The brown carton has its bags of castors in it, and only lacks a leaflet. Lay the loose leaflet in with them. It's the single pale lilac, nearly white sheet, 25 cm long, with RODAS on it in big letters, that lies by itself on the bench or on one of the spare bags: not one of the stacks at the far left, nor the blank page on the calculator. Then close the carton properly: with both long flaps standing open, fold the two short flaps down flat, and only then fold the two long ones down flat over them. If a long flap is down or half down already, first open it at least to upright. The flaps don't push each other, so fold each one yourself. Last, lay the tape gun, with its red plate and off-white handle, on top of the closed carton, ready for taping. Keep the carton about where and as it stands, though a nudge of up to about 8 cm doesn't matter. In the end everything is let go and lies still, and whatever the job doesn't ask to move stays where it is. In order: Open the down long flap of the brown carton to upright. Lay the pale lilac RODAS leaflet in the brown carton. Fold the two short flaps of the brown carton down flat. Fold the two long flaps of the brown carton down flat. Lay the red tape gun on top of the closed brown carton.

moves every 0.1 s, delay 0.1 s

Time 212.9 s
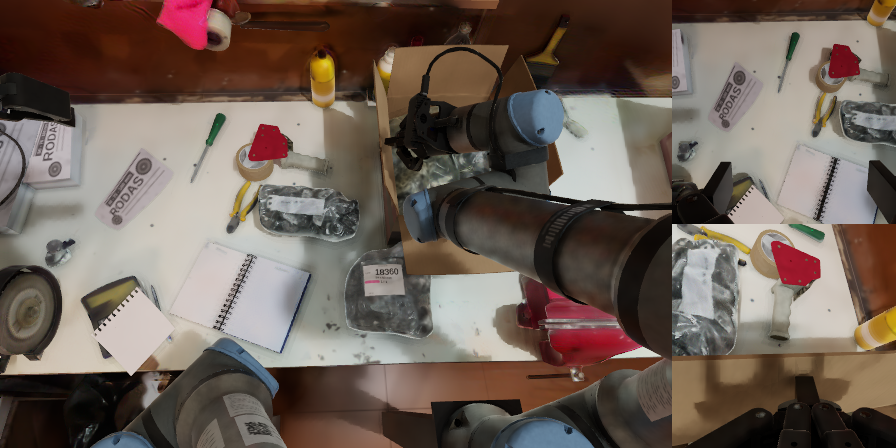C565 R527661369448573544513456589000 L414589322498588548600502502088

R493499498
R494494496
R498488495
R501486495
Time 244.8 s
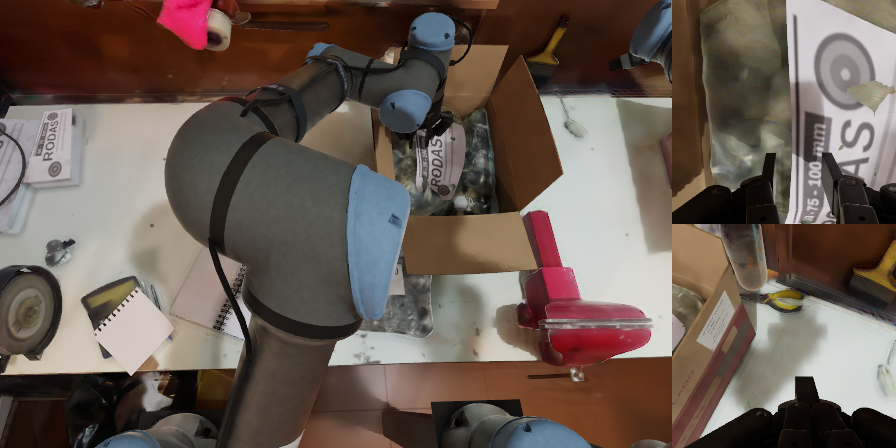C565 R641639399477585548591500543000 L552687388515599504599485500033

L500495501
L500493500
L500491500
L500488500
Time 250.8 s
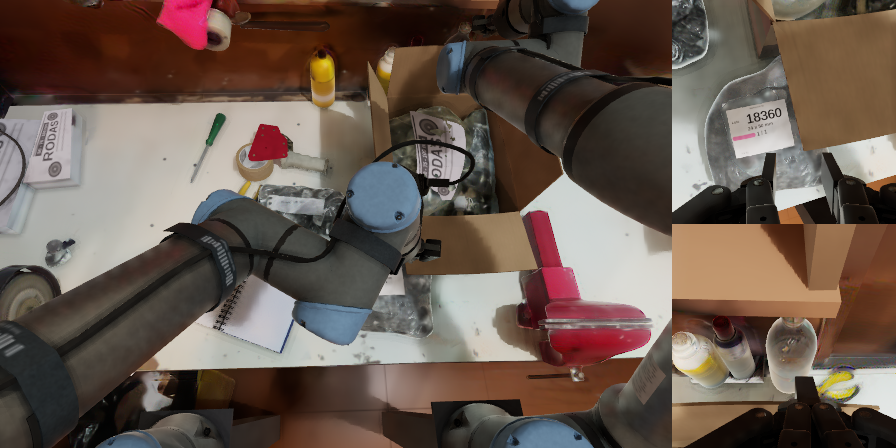C565 R585645433500574567600500500000 L529665308525596516596479480031

R499509509 L500511505510512494470
R499510510 L500513506512514494485
R499511511 L500513507513515493500
R499511511 L501514507513515493500
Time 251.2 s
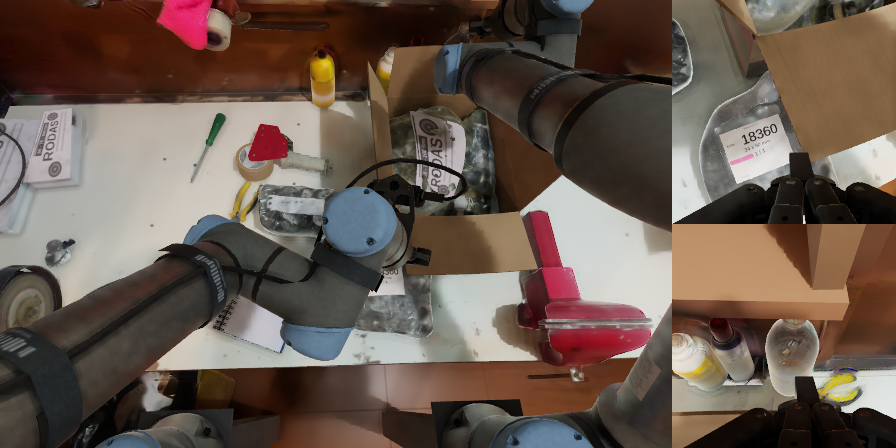C565 R585649436500574567600500500000 L530669309535590524589475461001

R499511509 L501514507513515493500
R499512507 L500514506513516493500
R500508498 L500513506513515493500
R500505492 L500513506513515493500
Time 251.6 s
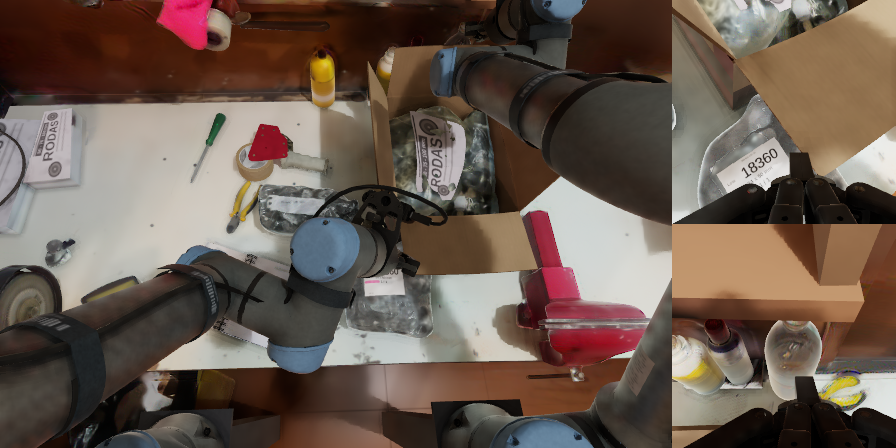C565 R585653438500574567600500500000 L530674312549582530577476441001

R500502485 L501514506513515493500
R500499485500499500500 L500514506513516493500
R500499484499499500500 L500514506513516493500
R500500485498499501500 L500513507513515493500
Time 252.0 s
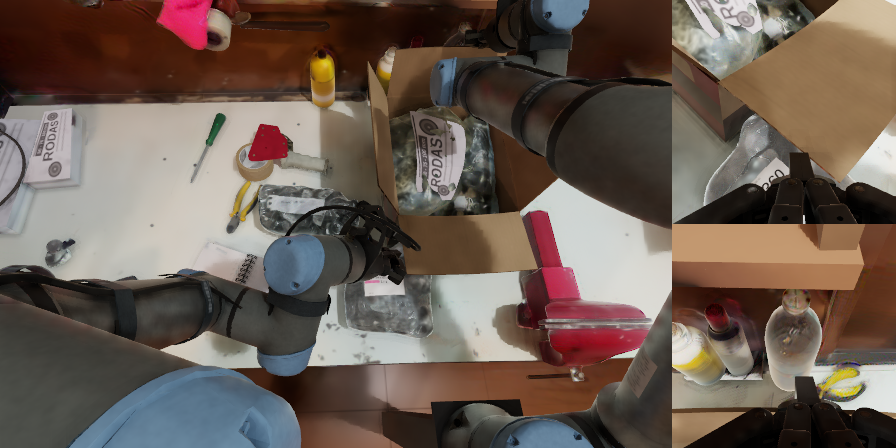C565 R585654432499575566600500501000 L530680314564570531559481421001

R500501485496499501500 L500514506513515493500
R500502484495499501500 L500514506513515493500
R499503484494498500500 L500514506513516493500
R500504484494498500500 L500513506513515493500
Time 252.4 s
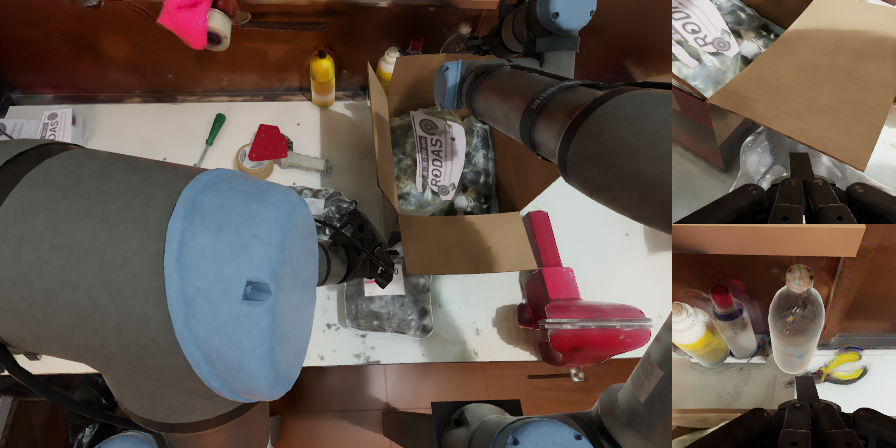C565 R584655426498579561600501503000 L531685316576559528541491409001

R499505485493498501500 L502512506512514493500
R499505485492498501500 L503512506511512494500
R498506485490498501500 L507511506506508496500
R499505486490497501500 L510510506503504498500
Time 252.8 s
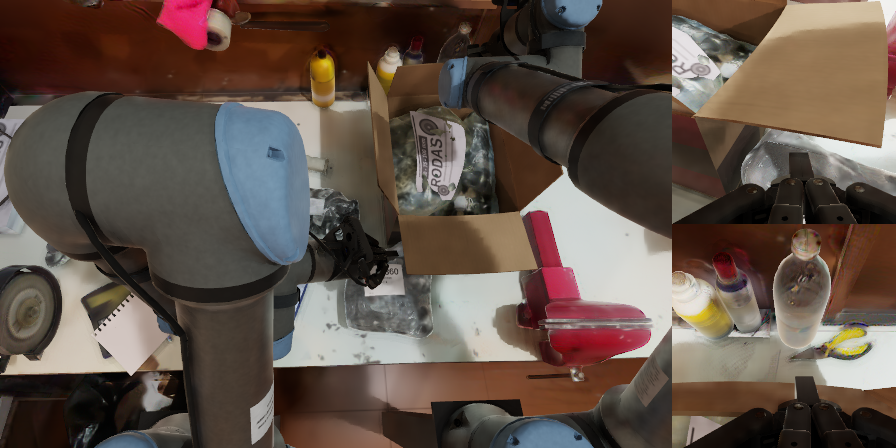C565 R584658421496585553600502505000 L532689318583551523528499404001

R499506486489497501500 L513508506
R499505487490497501500 L512508505502501499500
R498506488490497501500 L512507504
R498506488490497501500 L512507504
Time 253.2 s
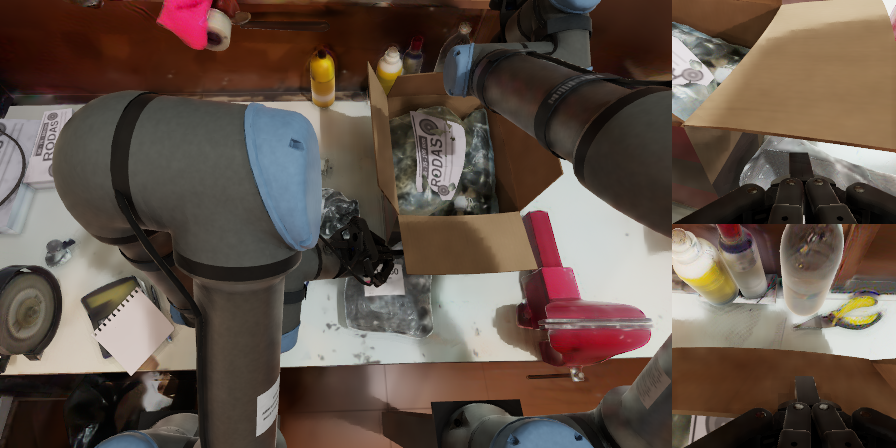C565 R583661415492592539600505509000 L537692319584549523527500404001

R498507488489496501500 L512501503
R498509488488497501500 L510496502
R498510489487497501500 L506489500501499501500
R498511488487497501500 L503485500
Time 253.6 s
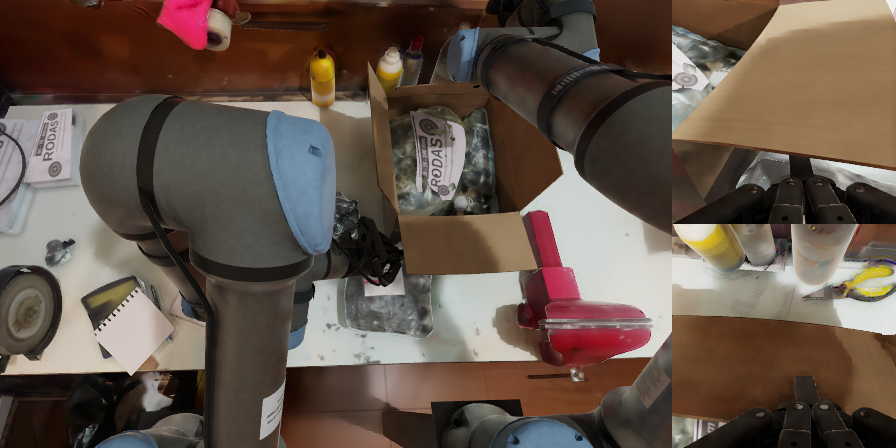C565 R582664411490596526599507511000 L540692319584550523527500404001

R498511489487496501500 L500483500502497501500
R498511489487496502500 L500483501502496501500
R498511490487496502500 L500483503503494502500
R498512490487497502500 L500483504503493502500
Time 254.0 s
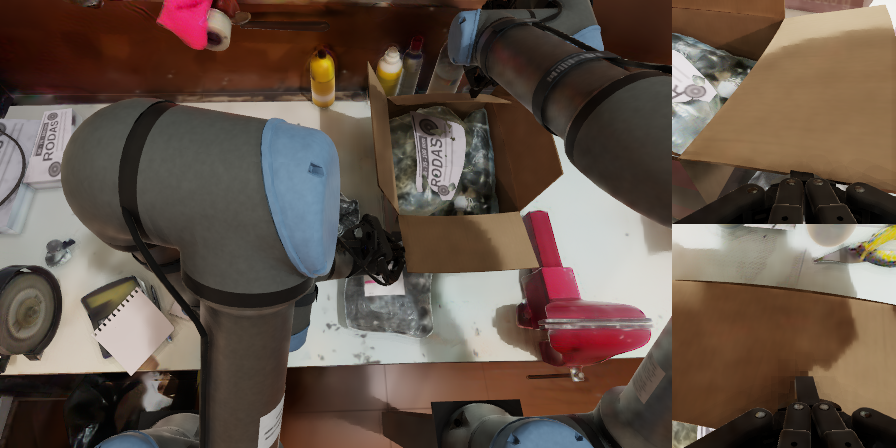C565 R581668407487599509598512515000 L540686320582551528531503405001

R498513491488497501500 L499484506504492502500
R498514492489497501500 L499484507504492502500
R498515491489496501500 L500484509504492503500
R498513492489497501500 L500484508504492503500
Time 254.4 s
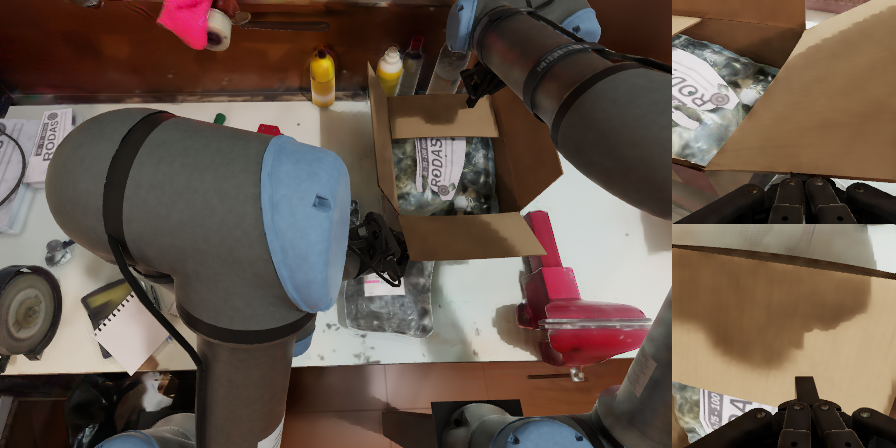C565 R580673404485599494597515517000 L540681322576552539541508409001

R499513494491498501500 L500485509504492503500
R499514495494499501500 L500486511504493503500
R500516495495498501500 L500486512503493503500
R500515495495498500500 L500487512503493503500
